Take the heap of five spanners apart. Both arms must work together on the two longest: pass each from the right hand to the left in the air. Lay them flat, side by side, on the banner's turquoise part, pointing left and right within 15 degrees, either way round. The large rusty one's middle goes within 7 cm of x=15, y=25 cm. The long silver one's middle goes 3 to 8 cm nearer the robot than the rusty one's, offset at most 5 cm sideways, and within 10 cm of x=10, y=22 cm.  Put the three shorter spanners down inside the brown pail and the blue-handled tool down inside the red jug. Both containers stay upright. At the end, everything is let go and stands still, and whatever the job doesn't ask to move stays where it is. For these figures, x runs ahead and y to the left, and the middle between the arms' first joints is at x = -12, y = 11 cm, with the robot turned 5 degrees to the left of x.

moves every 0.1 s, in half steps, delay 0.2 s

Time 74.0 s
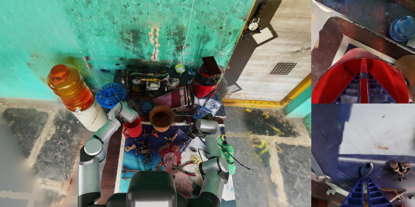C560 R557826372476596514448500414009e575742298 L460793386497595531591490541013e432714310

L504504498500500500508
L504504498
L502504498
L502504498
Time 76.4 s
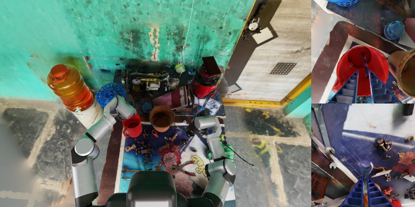C560 R553808371479597515455504411009e582741295 L459773383496595531591491541024e426704309

R485476494502494496492 L494482481500500500536
R485476494504492496492 L492480479500500500523e469498493
R485474496504492496492 L492480479500500498505e471500493
R485476494502492496492 L492484479
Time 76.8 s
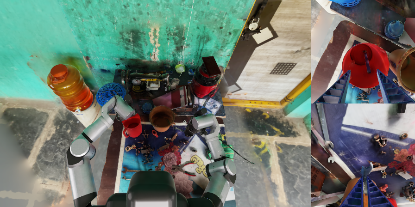C560 R550803369481597515459506409009e583740295 L457769380495595531591491541057e422701308

R483474494502492496492 L490484479
R483474494504492496492 L491484477
R489482495504494498492 L494490485
R491484495502494496492 L494490485
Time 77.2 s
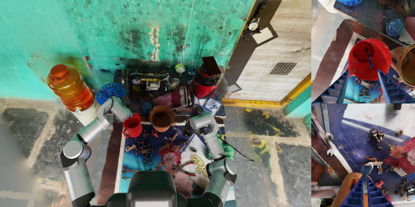C560 R547798368483597516464509407009e583739295 L455765376496595531591490541059e417701307

R489480493502494496492 L492486481
R483474496504492496492e509480505 L490482479
R483474494504492496492e509476507 L491482477
R483474494504490496492 L491482477
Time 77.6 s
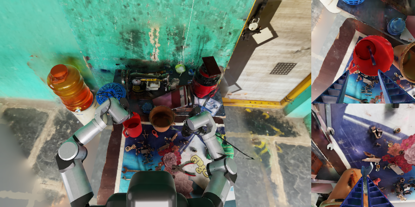C560 R545795367485597516468511406009e583738296 L453763373496595531591490541059e413699305

R483476492502490496492 L492482479
R485476494502492496492 L492482479
R487482495 L495486487
R487482495502494498492e507478505 L497490490
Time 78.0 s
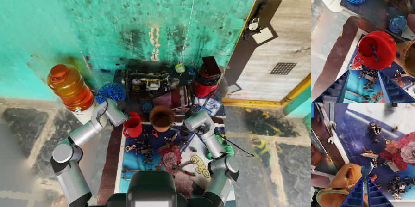C560 R542790366487598517475514404009e584735297 L451760368496595530591490541059e409697303

R485480492502492496492e509474507 L497490490
R485476496504492496492 L497490490
R485480494502494496492 L499490492
R489480493502494496492 L497492492
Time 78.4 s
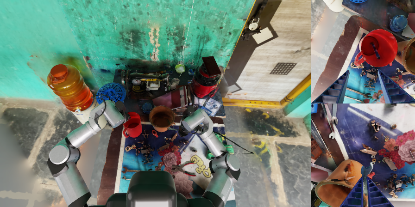C560 R539786365489598518479516403009e585731298 L450758366496595530591490541059e407696301

R487482495502494498492 L497492494
R489484495502494498492e507476505 L497492494
R489486493e509472505 L499494494
R494488497502496498492 L499494494
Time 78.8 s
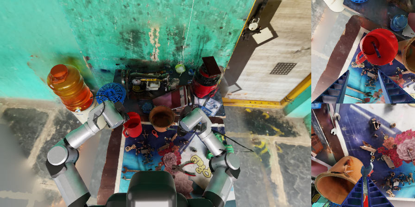C560 R537783364490598519483517403009e584729299 L449757365496595530591490541059e406696301

R492490497 L499494494
R494490497502496498492 L498494496
R496492496 L500494498
R496494496e504478504 L502496498
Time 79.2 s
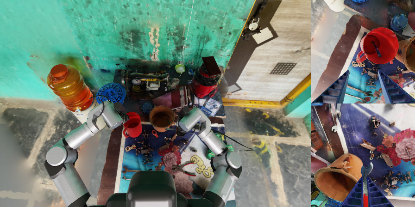C560 R535780363491598520486518403009e585726300 L449756364496595530591490541059e405695300

R496492496500498498492e506476503
R496490498
R494492497500496498492
R496494496 Le500488496
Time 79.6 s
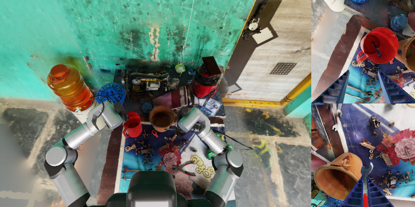C560 R534779363492598520487519403009e585723301 L449756364496595530591490541059e405695300

R493492495500496500492 Le500488496
R493492495e504482502
R494490497502498498492e504478502
R496492498
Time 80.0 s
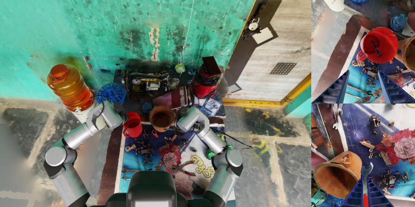C560 R533778362492598520489519402009e585722301 L449755364496595530591490541059e405694300

R494492497502496500492
R496494496
R498496498
R498496500
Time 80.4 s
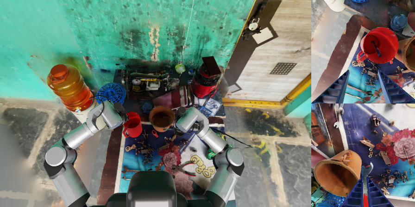C560 R532776362493598521491520402009e585719301 L449756364496595530591490541059e405694300

R498496500
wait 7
R498500502500498498492e496500502
R495500509504490496492e491500507
R490502519507482493492e485502510
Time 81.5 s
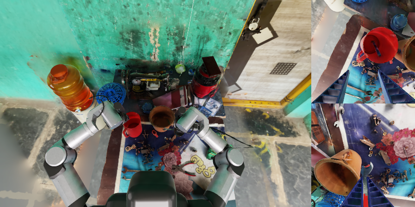C560 R532776362492598521492520402009e585719302 L449755364496595531591490541059e405693300

R485502528509476491492e477502512
R478500535513468487492e470500517
R474498541514462484492e464500518
R471496545516458482492e460500518
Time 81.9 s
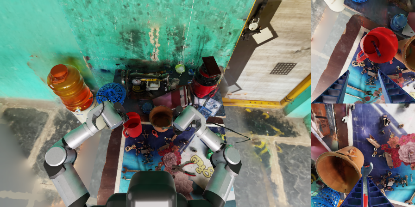C560 R530775366494596526508526404009e582719304 L449755364496595530591490541059e405693300

R469496548518456478492e456498519
R467494548519452474492e452498519
R465492548519450472492e450496517
R465488546517452470492e449494515
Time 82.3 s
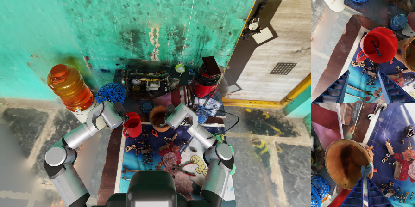C560 R523774376498593537543534416009e573719307 L449755364496595530591490541059e405693300

R464486544517452468492e447494514
R464484540515454468492e451494511
R468486536513458470492e455494509
R471484533513462472492e460494506
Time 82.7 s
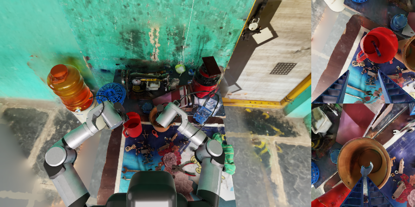C560 R516771385503587549577529443009e563718310 L449755364496595530591490541059e405693300

R477486527511468473492e464496504
R478488520510474477492e468496503
R484490516506482483492e478496502
R493494511505490489492e486498501
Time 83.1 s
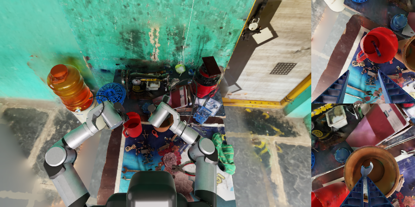C560 R510768392505582557593516468009e555717312 L449755364496595530591490541059e405693300

R496498504502496496492e496500500
hold
hold
hold
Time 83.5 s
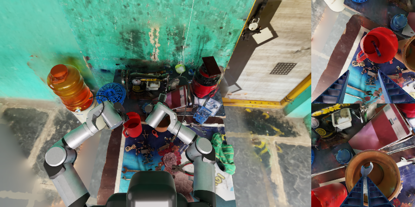C560 R509766393506580560596511475009e552716312 L449755364496595530591490541059e405693300

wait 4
R500514502
R502526504
R505550508
R505564512
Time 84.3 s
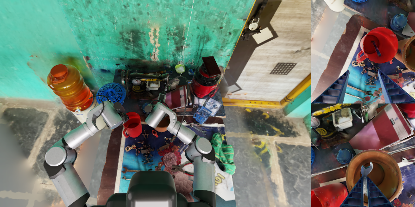C560 R508767394506580560596511475009e552716312 L449755364496595530591490541059e405693300

R507570509
R507568509
R507566509
R507568509
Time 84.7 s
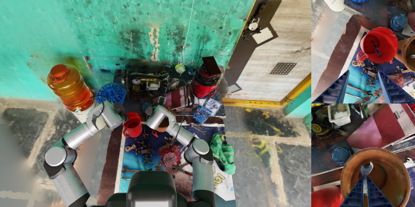C560 R508778396506580560596512476009e551721311 L449755364496595530591490541059e405693300

R507568511
R507568509
R507564509
R509562509
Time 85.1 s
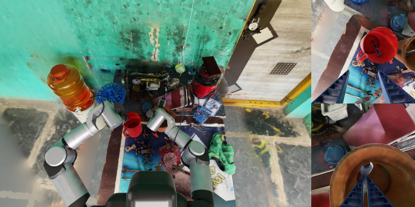C560 R508792399505580560596512476009e546727310 L449755364496595530591490541059e405693300

R509546507
R510532503
R506516501502500498514
R504508498500500498514
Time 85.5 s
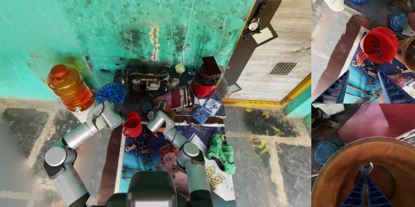C560 R509802401506580560596511476009e541730308 L449755364496595530591490541059e405693300

R500504498500500500511
hold
hold
hold
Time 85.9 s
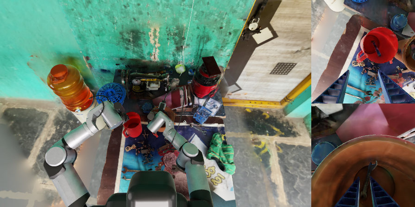C560 R509804401506580560596511475022e541731308 L449755364496595530591490541059e405693300

hold
R501480494
R501458490
R506432479498506504500
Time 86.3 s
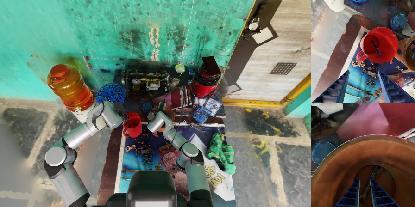C560 R510803401506580560596511475022e542730308 L449755364496595530591490541059e405693300

R511416469497514508500
R511430473499514510500
R510452477499514510500
R506480485499508506500
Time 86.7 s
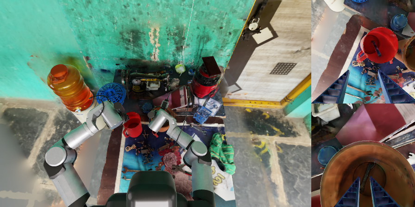C560 R513790396509581558594513468022e550727310 L449755364496595530591490541059e405693300

R499496494
R498502496
hold
hold
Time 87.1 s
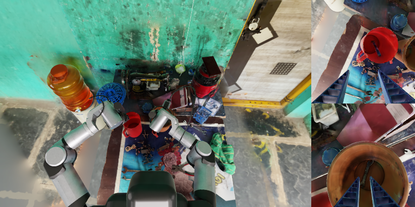C560 R514786393508581558592517464022e555726310 L449755364496595530591490541059e405693300

hold
R508498495498506502500
R513496491499510506500
R524494481497520510500
R533492472496528515500
R537490470496530517500
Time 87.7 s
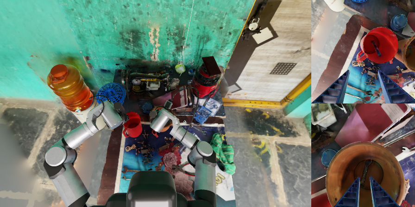C560 R516785392510582557589519458022e557727310 L449755364496595530591490541059e405693300

R539494470496530517500
R539500472496530517540
R541504473496530517540
R543506473494530519528
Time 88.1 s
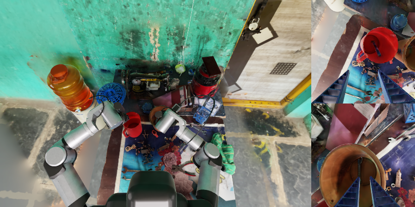C560 R524784386512585552574527438029e564728308 L449755364496595530591490541059e405693300

R543506473494530519509
R544508475496532517500
R542512475496532517500
R542514475496530517500
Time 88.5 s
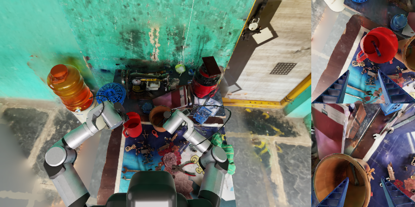C560 R533785380512588545553533422064e572731305 L449755364496595530591490541059e405693300

R544514477496530517500
R544516477496532517500e540500480
R544516477494532517500e540496480
R544518481496530517500
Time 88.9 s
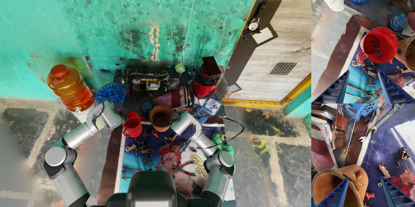C560 R542788376511591540528536411065e579733300 L449755364496595530591490541059e405693300

R542520483496530517500
R542520481496532517500
R542520483496532519500
R545522485496530519500
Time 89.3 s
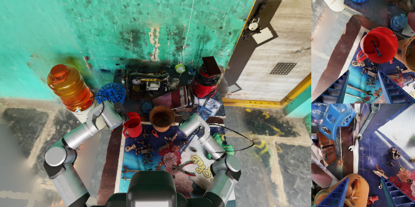C560 R552792371508594534502534406065e587734295 L449755364496595530591490541059e405693300

R545522485496532517500
R545524487494532517500
R545526489496532517500
R547526491496534517500
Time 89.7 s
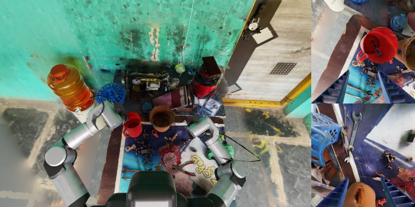C560 R560796368504595530476530408065e592737290 L449755364496595530591490541059e405693300

R545528489494532519500
R546528495496532519500
R546530499496534517500
R542530502494534517500
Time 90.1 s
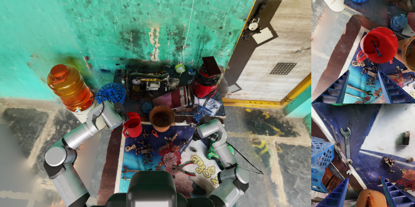C560 R569801366498596526452522415065e595739285 L449755364496595530591490541059e405693300

R541532506494534517500
R536534514496534517500
R532534519496532519500
R523532526496530517500
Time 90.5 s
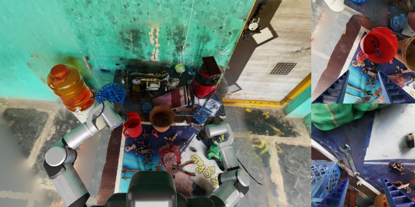C560 R578807367492597524431512429065e595740284 L449755364496595530591490541059e405693300

R515528531497526512500
R506518521499516508500
R505518512498506504500
R499520512
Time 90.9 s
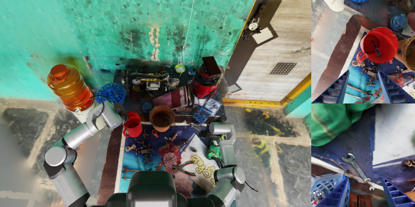C560 R582813372487596524417503444065e592741287 L449755364496595530591490541059e405693300

R495520511500504502500
R497518506
R498516504
R498508504
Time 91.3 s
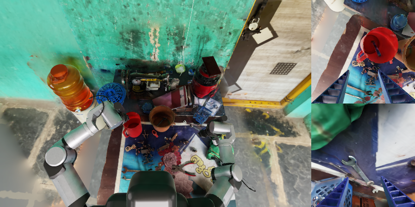C560 R582817374486596524416501446065e589742289 L449755364496595530591490541059e405693300

R498508504
R499512506
R498514504
R498510502
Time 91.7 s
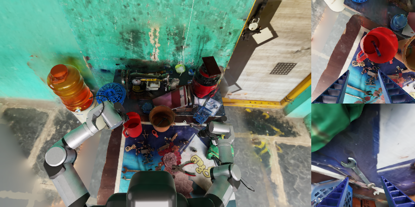C560 R582819374486596524416501446065e588742290 L449755364496595530591490541059e405693300

R498504502
hold
hold
hold
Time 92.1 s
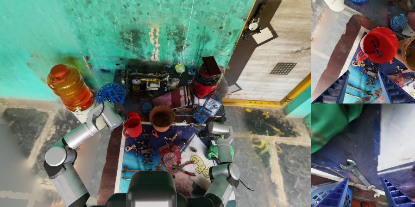C560 R582821375486596524416501446065e586742291 L449755364496595530591490541059e405693300

R498508502
R496512504
R495520507
R495524509
R496520504
R498512502
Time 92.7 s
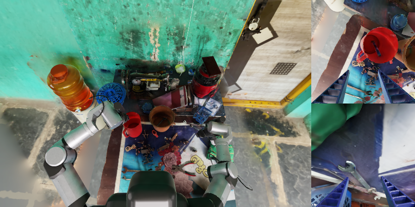C560 R581824376486596524416501446065e584742292 L449755364496595530591490541059e405693300

R500504502500500502460
R500504500498500502460
R502504498498502500460
R500502498500502500469
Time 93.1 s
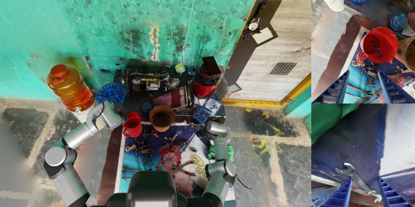C560 R581826377485596524416501446051e582742294 L449755364496595530591490541059e405693300

R500502496500500500481
R502504496498500500488
R502504496498500500488
R500502496500500500488
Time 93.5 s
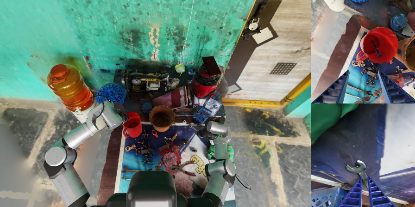C560 R581826377485596524416501446013e582742294 L449755364496595530591490541059e405693300

R495492490
R488482485
R474452487502494496490
R460426486504488496490
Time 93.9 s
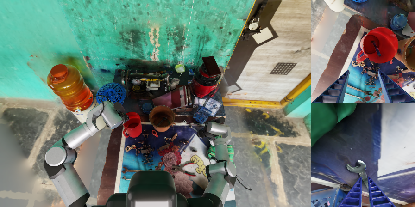C560 R580825375485596523415500447013e584742292 L449755364496595530591490541059e405693300

R445410492507476491490
R437404495509468489490
R431400497509466487490
R432400499509466487490
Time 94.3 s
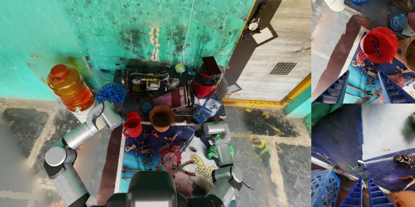C560 R572811371487597523422505438013e590742288 L449755364496595530591490541059e405693300

R430398499511466487490
R433398497509466487490
R445418498507472491490
R460438502507480493490
